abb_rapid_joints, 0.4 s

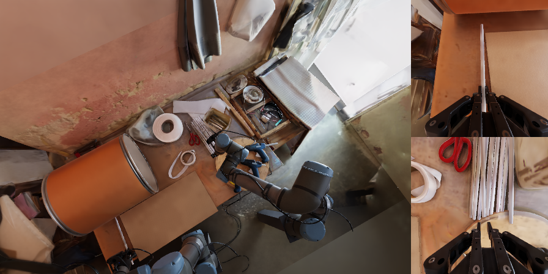R joints -52 -123 -92 -56 91 18, 593 -9 46, 1 0 -100, 34 -94 0, 20. L joints 3 -99 -136 -32 67 84, 222 719 41, 42 6 -91, 14 -99 0, 11. Camera 345 183 1400, 27 -10 -96, -34 -94 0
T_ROB_R: MoveAbsJ [-52.1,-122.7,-91.9,-56.2,91.0,18.0], vmax, fine, tool0;
T_ROB_R: g_MoveTo 19.7;
T_ROB_L: MoveAbsJ [2.6,-99.1,-136.0,-32.0,66.5,83.9], vmax, fine, tool0;
T_ROB_L: g_MoveTo 10.8;

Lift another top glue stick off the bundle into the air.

T_ROB_R: MoveAbsJ [-52.3,-124.2,-92.2,-54.3,91.0,17.9], vmax, fine, tool0;
T_ROB_R: g_MoveTo 19.4;
T_ROB_L: MoveAbsJ [1.2,-102.5,-136.1,-27.9,66.6,82.3], vmax, fine, tool0;
T_ROB_L: g_MoveTo 0.0;
